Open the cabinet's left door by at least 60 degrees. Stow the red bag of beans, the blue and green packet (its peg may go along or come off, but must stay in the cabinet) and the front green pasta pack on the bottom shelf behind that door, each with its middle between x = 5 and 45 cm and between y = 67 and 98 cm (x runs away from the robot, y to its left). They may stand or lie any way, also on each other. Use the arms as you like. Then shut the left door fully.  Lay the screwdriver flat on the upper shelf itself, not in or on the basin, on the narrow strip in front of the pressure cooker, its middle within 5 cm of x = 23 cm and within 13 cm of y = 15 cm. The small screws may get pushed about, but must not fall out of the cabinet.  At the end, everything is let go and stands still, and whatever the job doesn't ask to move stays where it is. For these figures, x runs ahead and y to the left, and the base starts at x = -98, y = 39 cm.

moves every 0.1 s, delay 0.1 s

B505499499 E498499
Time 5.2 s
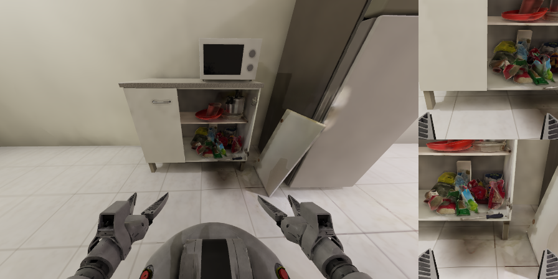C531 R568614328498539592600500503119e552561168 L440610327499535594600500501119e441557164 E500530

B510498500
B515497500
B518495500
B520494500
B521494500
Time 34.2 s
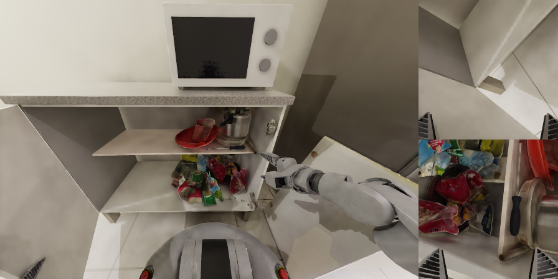C530 R564599352483552583487415551103e625569212 L375645274464557574563573473119e433536157 E500530

R507509471499498503509 L484502489
R502505484499499503500 L491502493
R498503488499499503505 L492501495
R498499489500499503505 L490500494
R497499492500499503500 L492500496
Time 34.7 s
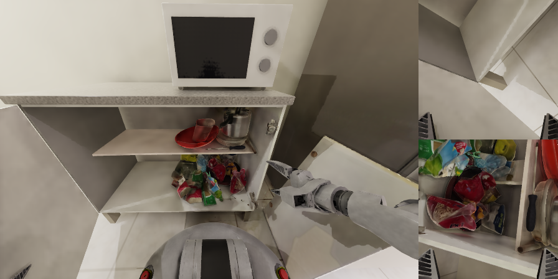C530 R569603341480554582485416552118e616566191 L369646270466557575562573472119e429533157 E500530

R495499498501499503500 L501501500500501499500
R493498501501500503500 L507500503
R494498501 L507500503
R493498501 L508501502
R493498501 L507502501
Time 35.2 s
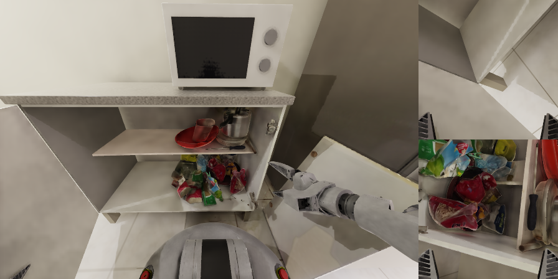C530 R570603339480554582485416552119e614564188 L370645270467557575562573472119e429533157 E500530

R495498501 L504501501
R497498501 L504501501
R498499500 L505501501
L506501502
L504501502
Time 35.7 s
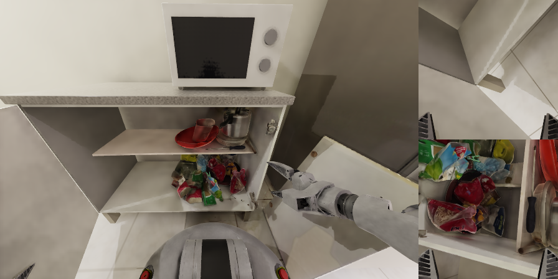C530 R568602339479553582487415552119e614565188 L372646271467557575562573472119e429533157 E500530

hold
hold
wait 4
L500500503501499500500e501502500
L502501511504496497500e500511501
L503502524508493494500e498522502
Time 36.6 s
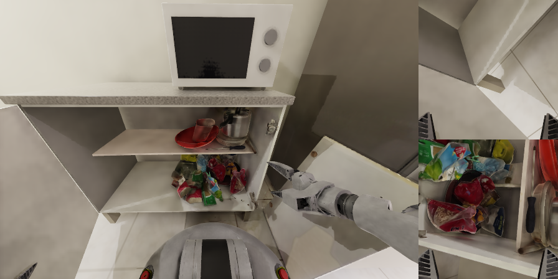C530 R568602339479553582487415552119e614565188 L373646272466557575563573473119e429535157 E500530

L505504536513489491500e496534505
L509507546516487487500e494544509
L513511552516485484500e494552514
L519516559516484481500e494558520
L529519566516485479500e493563528
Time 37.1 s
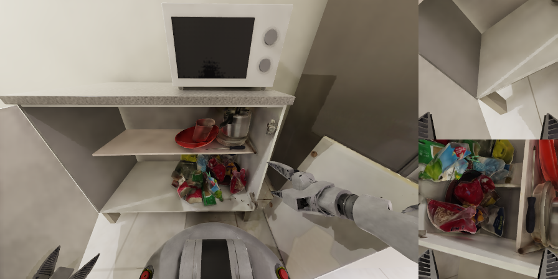C530 R568602339479553582487415552119e614565188 L378651292459547579580559506119e428554162 E500530

L542522571514487477500e493564536
L555523575510490475500e494563543
L569521579507493474500e494560551
L584516581505497475500e495557559
L596509578503502477500e495550564
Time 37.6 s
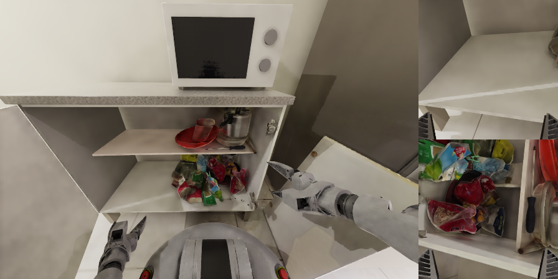C530 R568602339479553582487415552119e614565188 L407664327465550579594516532119e425584182 E500530

L604502571500507480500e495542568
L607495561498510484500e496535570
L605488551497513488500e497527570
L598484539496515492500e497519568
L588482528496516496500e497512564
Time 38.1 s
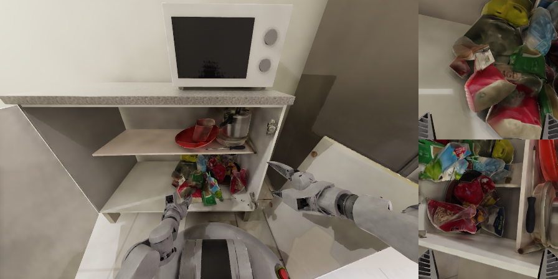C530 R568602339479553582487415552119e614565188 L458667354492560580597487520119e423603212 E500530

L576482519497517499500e497506559
L562484511498516501500e497501551
L549487505498513503500e498499544
L535490502499511503500e498497536
L523492502499508503500e498497526
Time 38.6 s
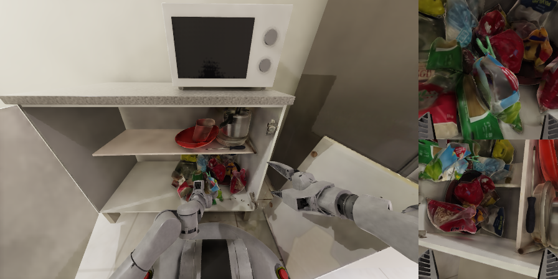C530 R568602339479553582487415552119e614565188 L499659360517566573598485491119e422606240 E500530

L512497501499504502500e499498516
L505499502e499499507
hold
hold
hold
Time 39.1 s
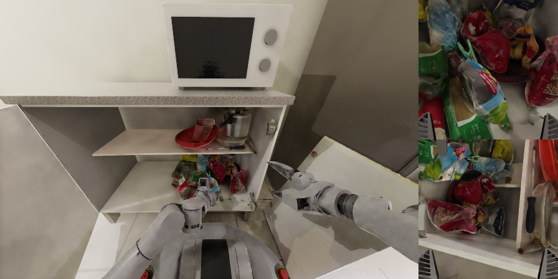C530 R568602339479553582487415552119e614565188 L503658361519567572598487486119e422605246 E500530

hold
hold
hold
L502505505500499499500
L503510510500498499500
L506516518500495498500
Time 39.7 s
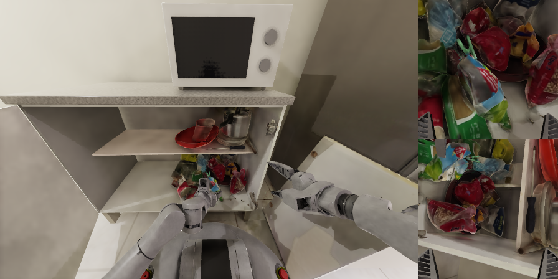C530 R568602339479553582487415552119e614565188 L503659361519567571598486487119e422605247 E500530

L508521525500493497500e529509504
L508518522500494497500e528508502
L509517519499495496500
L507516521500496497500
L504512518500497499500
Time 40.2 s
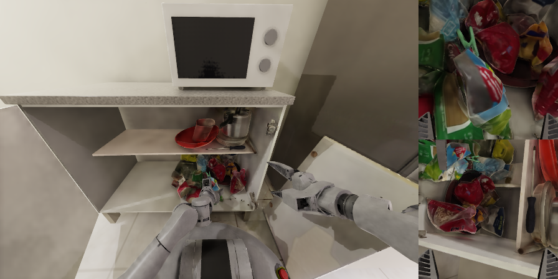C530 R568602339479553582487415552119e614565188 L507670372515567572598481496119e433608250 E500530

L504509515
L504507514e511501505
L503506512e510501503
L503506509
L501505508
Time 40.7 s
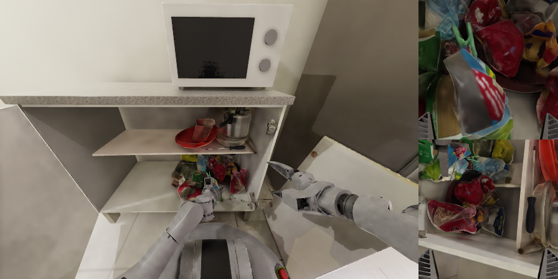C530 R568602339479553582487415552119e614565188 L509676378515568572598481498119e438608255 E500530

L500503508
L501502507
L501501506
L501500504
L501501504
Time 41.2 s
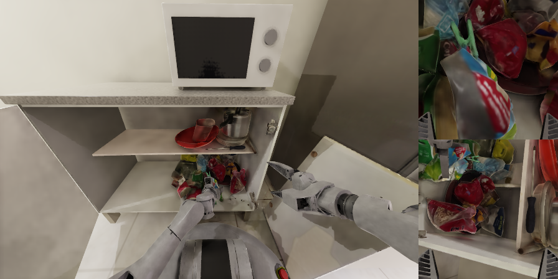C530 R568602339479553582487415552119e614565188 L509678380514568572598481498119e439608257 E500530

L502502505
L502500504
L501499503
L501498502
L501498501
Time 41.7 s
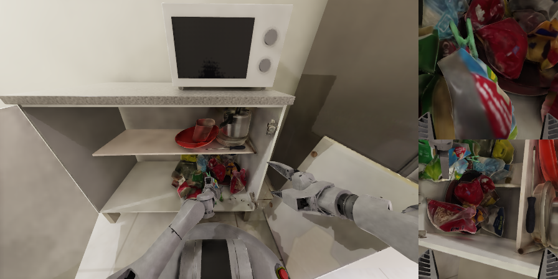C530 R568602339479553582487415552119e614565188 L509679382514568572598481499119e439608258 E500530

L501498501
L501498501
hold
hold
hold
L500500500501500499460
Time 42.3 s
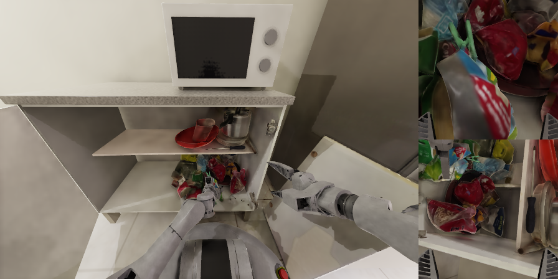C530 R568602339479553582487415552119e614565188 L509679382514567573598481498119e439608258 E500530

L500500500500500499460
L499501499500500500460
L499501499500500500460
L499501500500499500460
L499501500500500500460
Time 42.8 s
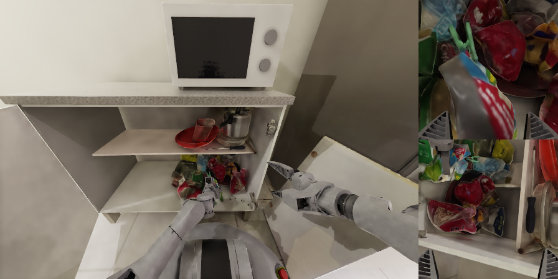C530 R568602339479553582487415552119e614565188 L509678382515567573598480498082e439608258 E500530

L499495498
L500489497
L497476494
L493467490
L486462481502499499490
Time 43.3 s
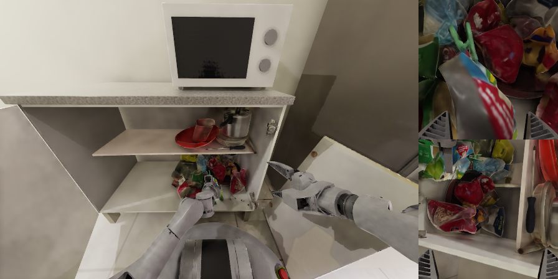C530 R568602339479553582487415552119e614565188 L508672380515567573598481498082e437608255 E500530

L480462474
L476463468503500499490
L475462466503500499490e487501455
L474464464502500500490e492500453
L476463464502500499490
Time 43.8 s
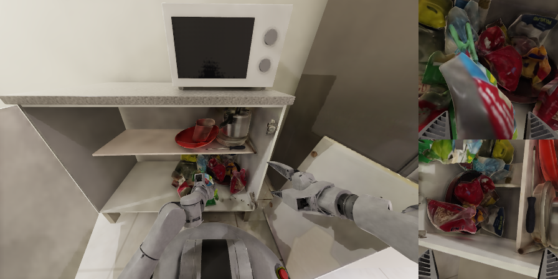C530 R568602339479553582487415552119e614565188 L497652366515563576598480498082e430609239 E500530

L477464466503500499490
L477466467503500499490
L484476476e502496467
L490485484e511499475
L497492492
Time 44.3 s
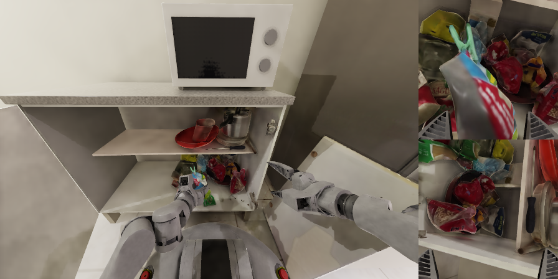C530 R568602339479553582487415552119e614565188 L487636352515560578598479497082e426606221 E500530

L498496498
L499498501
L499498501
L499497502
L499497502
L500498501
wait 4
L490499504501497500490e500500498
L464500513501490500490e502499494
L429503520500482499490e506499489
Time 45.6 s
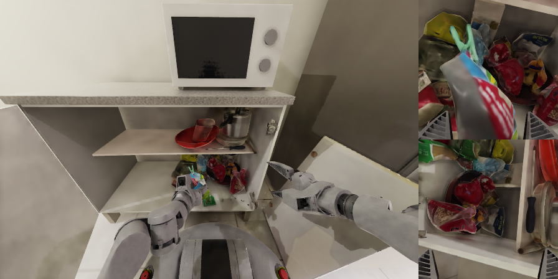C530 R568602339479553582487415552119e614565188 L483634352513559580598478500082e429606217 E500530

L400508518500475499490e509499484
L387512506499472499490e511498480
L382516492498471499490e513497480
L390517481498473499490e513497481
L414516476498479499490e511497484
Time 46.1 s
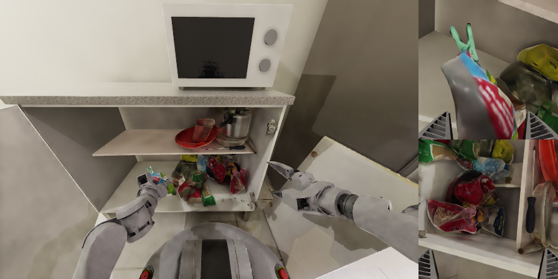C530 R568602339479553582487415552119e614565188 L427637355475559577587479544082e433605210 E500530

L449513480498487500490e508498490
L482508490498495499490e504499496
L495504496
L500503499
L501502500
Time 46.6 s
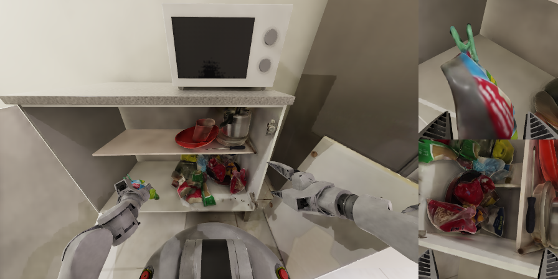C530 R568602339479553582487415552119e614565188 L408640349464560571579479558081e436605206 E500530

L501502499
L501502499
L501502499
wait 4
L500502502e499500500
L498506506e499501504
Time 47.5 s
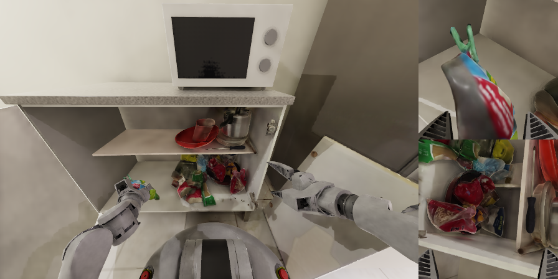C530 R568602339479553582487415552119e614565188 L408641349464561571579479558081e436605207 E500530

L497510514e498503510
L495514522e497505517
L493518529e496506523
L492521535501501500490e495507529
L491522540e494507533
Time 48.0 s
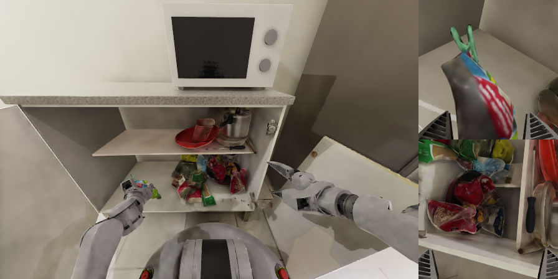C530 R568602339479553582487415552119e614565188 L406650358465562570579479558081e434607214 E500530

L489523543501501500490e493506538
L488523546500502500490e493504541
L487522549e493502544
L485520550501501501490e492500546
L486518550501502501490e492497546
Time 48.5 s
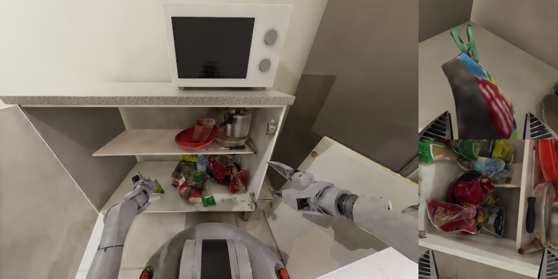C530 R568602339479553582487415552119e614565188 L401665378467563571580479556081e431609234 E500530

L487516549500503501490e492494547
L487513548500503501490e492492547
L487509547e493489545
L488506544501502501490e493487542
L490503540501504501490e493485539
